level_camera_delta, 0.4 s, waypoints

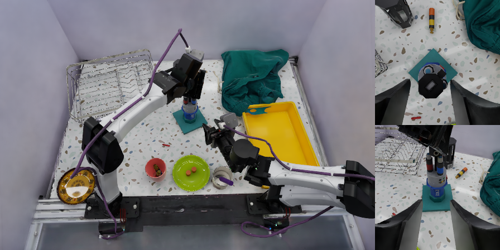R 75 729 418, -41 1 91, 91 0 41, 40. L 6 734 568, 22 68 70, 95 0 -30, 56. Camera 961, 0 87 49, 100 0 0

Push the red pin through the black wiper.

R459555494492465472490 L500500500500500500501
